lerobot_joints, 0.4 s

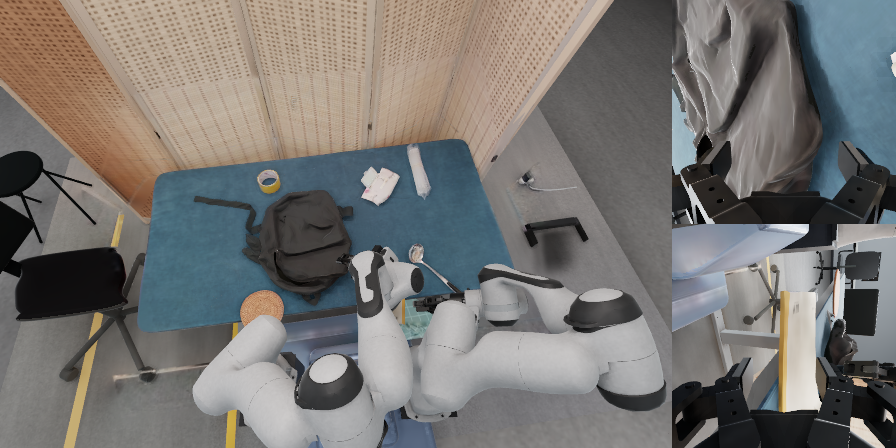R joints 70 -40 -137 -158 11 127 71, 197 -268 24, 9 93 -35, 4 35 94, 50. L joints 47 -49 -111 -141 -8 137 -64, 329 -21 80, 41 58 -71, -42 -57 -71, 82. Camera -115 6 1225, 48 0 -88, -4 -100 -2
{"right_j1.pos": 70.3, "right_j2.pos": -40.0, "right_j3.pos": -136.6, "right_j4.pos": -158.2, "right_j5.pos": 11.0, "right_j6.pos": 127.2, "right_j7.pos": 70.9, "right_grip.pos": 58, "left_j1.pos": 47.5, "left_j2.pos": -48.6, "left_j3.pos": -110.7, "left_j4.pos": -140.7, "left_j5.pos": -7.9, "left_j6.pos": 136.9, "left_j7.pos": -63.9, "left_grip.pos": 97}

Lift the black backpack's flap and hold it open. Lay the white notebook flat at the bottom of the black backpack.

{"right_j1.pos": 70.3, "right_j2.pos": -40.0, "right_j3.pos": -136.7, "right_j4.pos": -158.2, "right_j5.pos": 11.0, "right_j6.pos": 127.2, "right_j7.pos": 70.9, "right_grip.pos": 58, "left_j1.pos": 49.0, "left_j2.pos": -49.6, "left_j3.pos": -112.8, "left_j4.pos": -140.0, "left_j5.pos": -9.1, "left_j6.pos": 137.4, "left_j7.pos": -65.0, "left_grip.pos": 97}
